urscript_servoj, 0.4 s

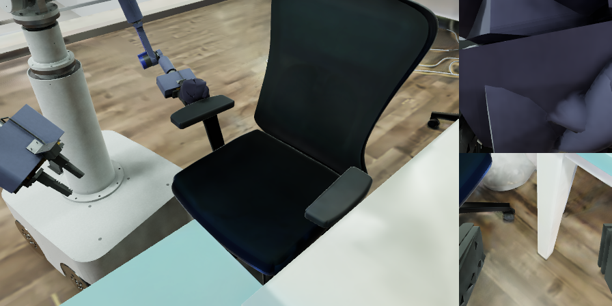R joints 9 26 3 -138 17 55 63, 374 -299 875, 63 34 -70, 48 -88 1, 41. L joints 86 98 -101 -61 41 -59 -14, 58 365 608, 89 -36 -29, -38 -93 0, 35. Camera 906 -510 1353, -46 62 -64, 80 60 0
servoj([0.1592, 0.4540, 0.0540, -2.4005, 0.2981, 0.9581, 1.0942]) # right
rq_move(129) # right
servoj([1.5019, 1.7133, -1.7600, -1.0669, 0.7163, -1.0348, -0.2368]) # left
rq_move(148) # left

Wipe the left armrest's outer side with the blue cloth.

rq_move(127) # right
servoj([1.4945, 1.7132, -1.7575, -1.0676, 0.7145, -1.0313, -0.2391]) # left
rq_move(180) # left
